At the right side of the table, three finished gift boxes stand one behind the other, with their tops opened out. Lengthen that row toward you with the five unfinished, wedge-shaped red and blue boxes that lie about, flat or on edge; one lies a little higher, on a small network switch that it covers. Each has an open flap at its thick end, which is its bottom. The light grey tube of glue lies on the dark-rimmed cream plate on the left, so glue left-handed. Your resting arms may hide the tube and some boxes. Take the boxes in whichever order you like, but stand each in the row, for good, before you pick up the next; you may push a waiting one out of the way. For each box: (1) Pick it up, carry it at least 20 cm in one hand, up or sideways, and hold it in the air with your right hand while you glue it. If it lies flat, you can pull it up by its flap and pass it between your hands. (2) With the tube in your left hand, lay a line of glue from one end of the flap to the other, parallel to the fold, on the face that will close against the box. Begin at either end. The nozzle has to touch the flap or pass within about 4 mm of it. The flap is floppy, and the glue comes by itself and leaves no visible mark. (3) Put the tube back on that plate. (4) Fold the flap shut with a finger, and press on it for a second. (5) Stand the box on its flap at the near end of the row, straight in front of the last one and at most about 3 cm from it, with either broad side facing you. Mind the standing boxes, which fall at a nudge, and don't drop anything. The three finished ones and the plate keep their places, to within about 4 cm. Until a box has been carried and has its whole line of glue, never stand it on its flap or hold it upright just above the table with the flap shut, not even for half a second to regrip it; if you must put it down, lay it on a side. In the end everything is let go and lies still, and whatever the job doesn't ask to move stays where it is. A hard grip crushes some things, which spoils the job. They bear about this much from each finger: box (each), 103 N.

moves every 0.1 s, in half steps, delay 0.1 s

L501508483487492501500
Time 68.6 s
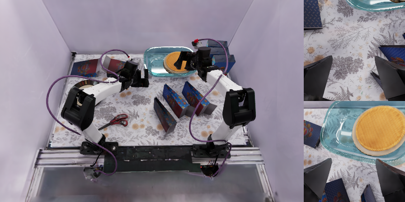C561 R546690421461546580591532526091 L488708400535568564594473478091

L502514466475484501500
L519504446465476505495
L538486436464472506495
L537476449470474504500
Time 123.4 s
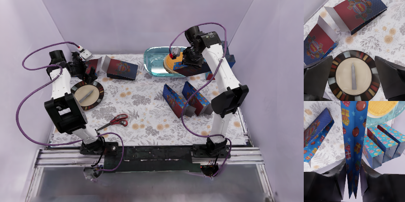C561 R562672402501593537518463591023 L419688403549557566574512434091

R643534487478522450490
R659540487475524445490
R643530487478522450490
R645538488475520447490
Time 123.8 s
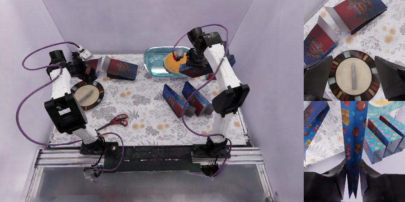C561 R571674402511593534516464592023 L419688403549557566574512434091

R646548490470516443490
R646554490467516443490
R655562496464514438490
R655570501459510434490
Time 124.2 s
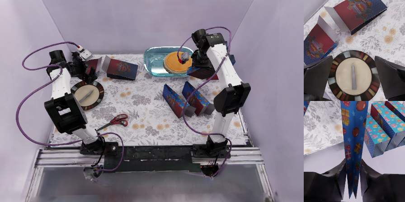C561 R579677402521593530512467594023 L419688403549557566574512434091

R637562500463508440490
R635566506461504440490
R630562509461500440490
R620554504465502444490
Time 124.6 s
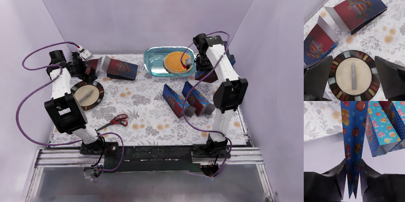C561 R590685406536591520503477597023 L419688403549557566574512434091

R613558503465502447490
R602552501468502452490
R597546501469502453490
R595546498468504456490
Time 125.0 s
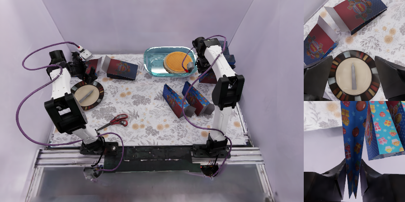C561 R594691409544588516495484599023 L419688403549557566574512434091

R591538488472508458490
R586534487474510462490
R583528486478510464490
R581528487477512467490
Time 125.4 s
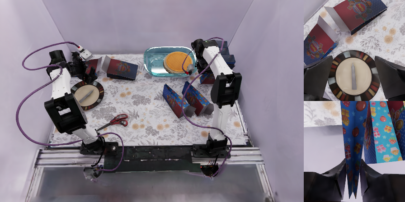C561 R596694411548587515492488599023 L419688403549557566574512434091

R581530487477512467490
R580530488477512467490
R581524490479512466490
R580514488482512467490
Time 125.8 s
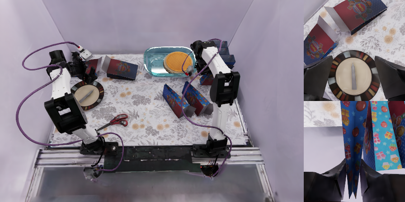C561 R596698412549587512490492599023 L419688403549557566574512434091

R579506487485512467490
R577502483486514469490
R578500482486514469490
R578500482486514469490
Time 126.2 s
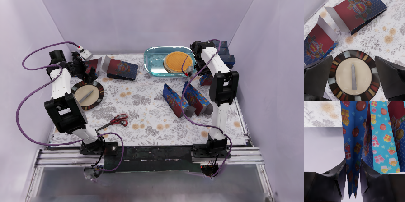C561 R597699414549586512490492599023 L419688403549557566574512434091

R577502481486514469490
R572502479487512471490
R554494481489508474490
R531484486494504478490
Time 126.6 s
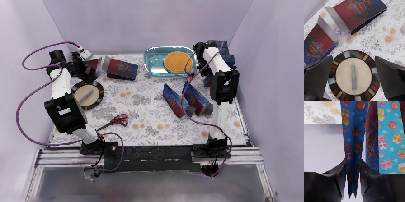C561 R604700413555583506495496600023 L419688403549557566574512434091

R517488490494500483490
R510492494497500488490
R505494497500500493490
hold
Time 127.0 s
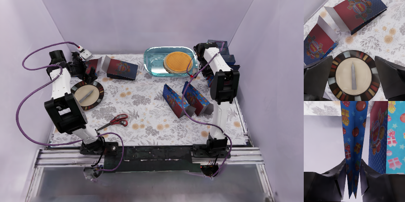C561 R606699411560580504495499600023 L419688403549557566574512434091

hold
R497502499
hold
hold
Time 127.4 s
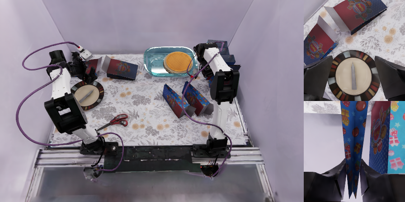C561 R607699411561579503495500600023 L419688403549557566574512434091

hold
R495504508
R491510515
R487516517
R485524518
R486522516
R488516515504500502490
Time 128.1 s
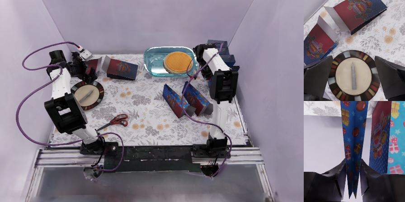C561 R607702411562579501496502600023 L419688403549557566574512434091

R490510514
R491508512
R491508512
R491508512
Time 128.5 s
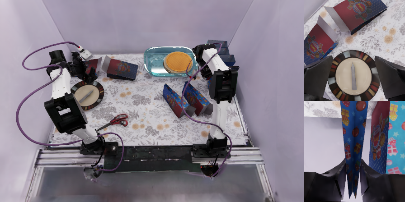C561 R606702412562579501496501600023 L419688403549557566574512434091

R491508512
R491506512
R490506511502498503514
R492502510504498502514
R494502509502498503513
R495500508
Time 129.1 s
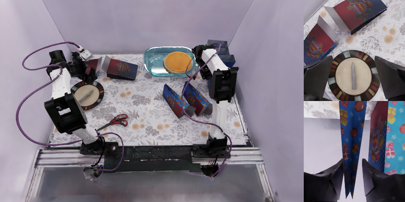C561 R606703412562579502496501600035 L419688403549557566574512434091

R498498504
hold
hold
R490490495
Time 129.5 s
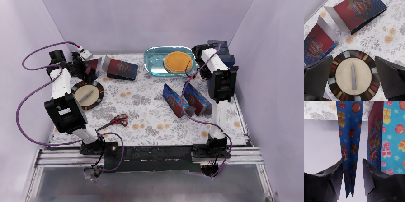C561 R605704413561579503496499600036 L419688403549557566574512434091

R480480491
R466468490502500499500
R455462488502498499500
R450458484504498500500
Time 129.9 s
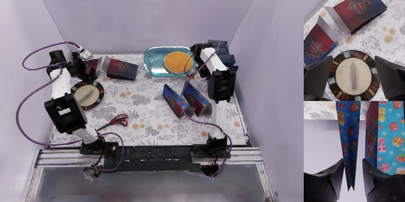C561 R601700414560580506494497600036 L419688403549557566574512434091

R448454480504498500500
R440446478511500503500
R428434479519500507500
R442444470523514519508
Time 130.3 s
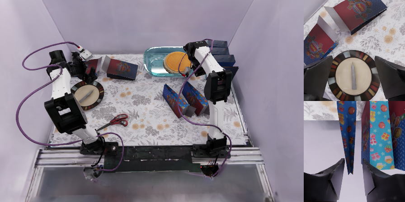C561 R591696414559580511490493599036 L419688403549557566574512434091

R459452460524524527508
R481458446524538535511
R491460440523544537506
R491466433521546539509
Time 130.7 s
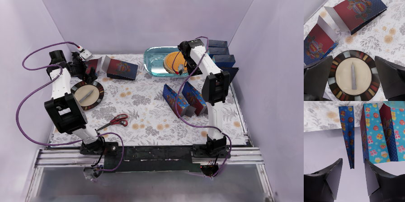C561 R582694411550586513501484599048 L419688403549557566574512434091

R491476428518548541506
R485488418515550540512
R479496412511550540509
R473500411512550539515
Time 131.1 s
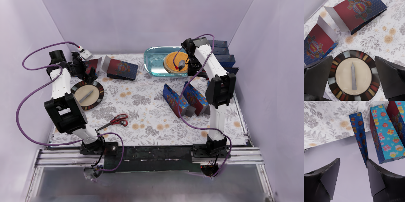C561 R580693403538592511521479596058 L419688403549557566574512434091

R468500414515548540510
R471496422518548541513
R471492431521548541507
R473490444521548541506
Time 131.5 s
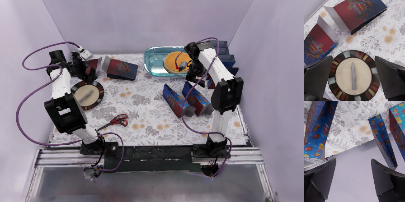C561 R576693389522597508546482587076 L419688403549557566574512434091

R475494452519548542500
R477498458517548543500
R476500461517546543500
R471500464516546544500
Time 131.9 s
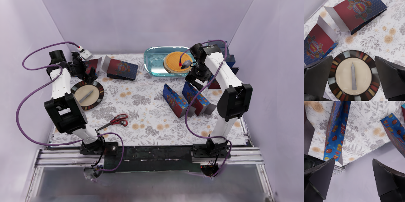C561 R573693382507599511565487575078 L419688403549557566574512434091

R469498469517544546500
R471502476516540542500
R477508481513536537500
R481508488511528529500
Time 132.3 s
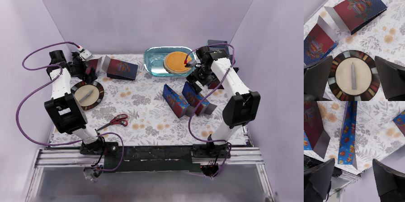C561 R570694377494599516578494563078 L419688403549557566574512434091

R485510495509520523500
R491512496508516516500
R494512494506512513500
R496512493505510511500
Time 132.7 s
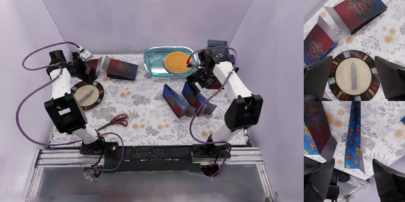C561 R568696376488598518583500556078 L419688403549557566574512434091

R497508495505510509500
R500504496505508509500
R501500497506506506500
R501496497506506506500
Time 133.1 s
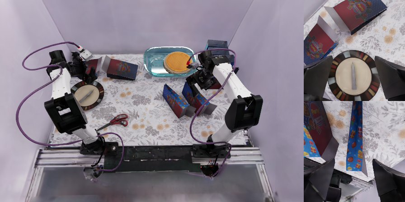C561 R567698376486597518584502554078 L419688403549557566574512434091

R502496496506506506500
R501496494506506506500
R501496494505504504500
hold
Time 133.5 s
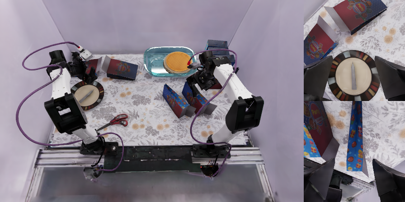C561 R568697375485597520585502552078 L419688403549557566574512434091

hold
R499504503
R500504500
hold
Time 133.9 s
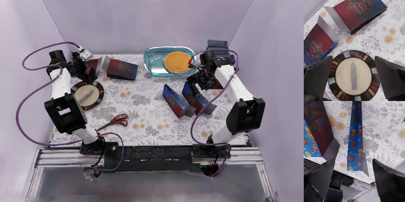C561 R568697375484596521585503552078 L419688403549557566574512434091

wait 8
R512492516509502504500
R523480530520504506500
R546474544537510510500
R561470554550514512500
R571474555558516514494
R574474563563514515494
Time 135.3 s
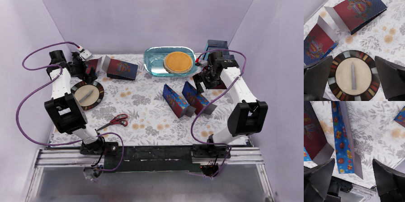C561 R576697379483593533590501544077 L419688403549557566574512434091

R546478556551506511495
R543490558550504509500
R545498562552504508500
R543502551547504508500
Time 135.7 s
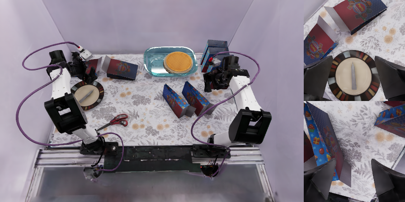C561 R586700385481583553594500534072 L419688403549557566574512434091

R556504552549508507500
R553502559553508505500
R554508556554506504500
R557514554554510504494
